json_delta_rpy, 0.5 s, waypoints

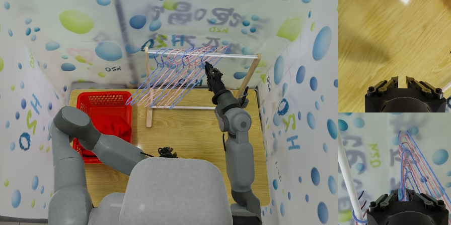R 641 -149 351, 91 31 -26, -29 4 -96, 20. L 342 -31 81, 49 -18 -85, 70 66 27, 19. Camera 12 -29 1352, 38 2 -93, 5 -100 0

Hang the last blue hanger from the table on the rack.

{"right": {"position": {"x": -43.8, "y": -35.7, "z": 6.6}, "rotation": {"roll": 0.1, "pitch": -0.5, "yaw": -2.0}}, "left": {"grip": 0.22}}
